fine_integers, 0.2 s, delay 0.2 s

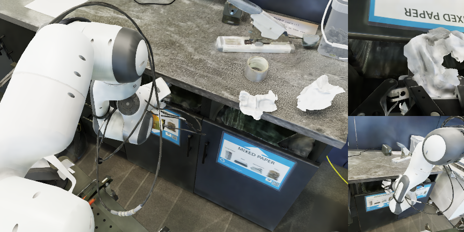R 612 327 -113, 68 34 -65, -43 90 2, 42. Camera 50 -275 726, 47 44 -76, 68 -73 0
61174,32676,-11340,-5013,22314,2552,4247

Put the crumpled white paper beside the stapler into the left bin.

66921,34703,-12501,-4607,20744,2606,399
